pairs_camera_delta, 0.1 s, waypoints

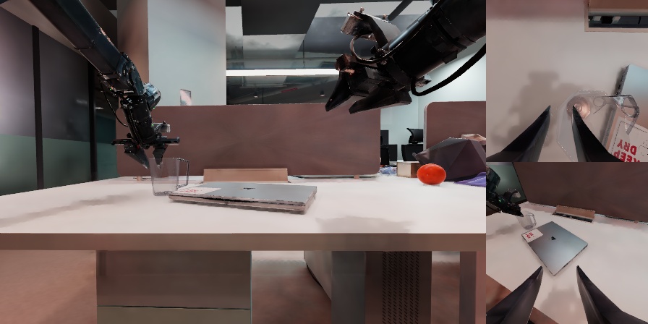R 165 -91 354, -37 34 87, 92 -1 39, 50. L -257 8 624, 0 79 61, 100 0 -1, 33. Camera 105, -1 -100 -2

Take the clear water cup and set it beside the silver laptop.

R: position x=+1 y=+0 z=+1 rotation rx=-0.1 ry=-0.1 rz=-0.1 grip=-1 | L: position x=+1 y=-4 z=-1 rotation rx=+0.1 ry=+0.1 rz=-0.5 grip=+1
